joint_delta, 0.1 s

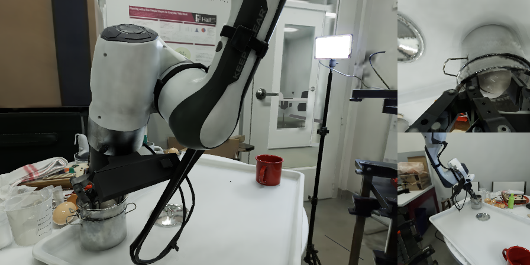R joints 27 53 -16 -100 -42 168 85, 689 146 84, 40 -21 -89, 43 90 -2, 39. Camera 345 485 323, 38 -90 -20, -92 -39 1

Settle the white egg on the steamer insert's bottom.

R510485491481491499516461
